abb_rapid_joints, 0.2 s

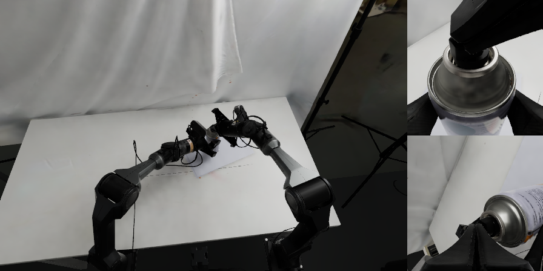R joints 20 98 -76 39 32 39, 432 -82 232, 57 53 -63, -47 -42 -78, 0. L joints -35 119 -78 70 -20 -61, 435 -78 156, 52 -72 -45, -81 -59 1, 60. Camera -109 -17 975, 56 -3 -83, -7 -100 -2
T_ROB_R: MoveAbsJ [20.3,98.0,-76.0,39.2,31.7,39.2], vmax, fine, tool0;
T_ROB_R: g_MoveTo 0.0;
T_ROB_L: MoveAbsJ [-34.7,118.5,-78.4,69.9,-19.7,-61.4], vmax, fine, tool0;
T_ROB_L: g_MoveTo 60.4;

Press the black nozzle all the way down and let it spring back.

T_ROB_R: MoveAbsJ [20.2,98.6,-76.0,38.0,32.4,40.1], vmax, fine, tool0;
T_ROB_L: MoveAbsJ [-34.6,118.4,-77.6,65.5,-21.0,-56.4], vmax, fine, tool0;
T_ROB_L: g_MoveTo 19.0;
